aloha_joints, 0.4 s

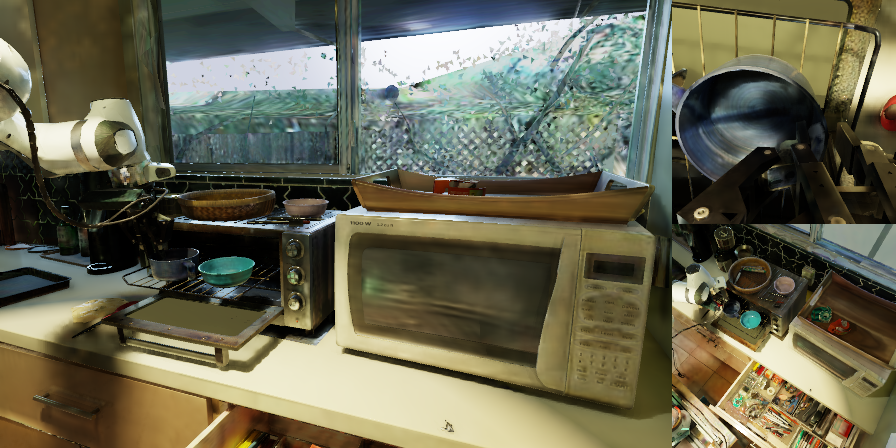R joints 9 12 12 -101 -9 124 12, 635 214 194, 20 -1 -98, -22 97 -6, 27. Camera 25 -605 436, 86 48 -19, 48 -88 -1
[0.157, 0.202, 0.211, -1.767, -0.163, 2.170, 0.204, 0.30]

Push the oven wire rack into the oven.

[0.110, 0.006, 0.201, -1.966, -0.095, 2.229, 0.156, 0.30]
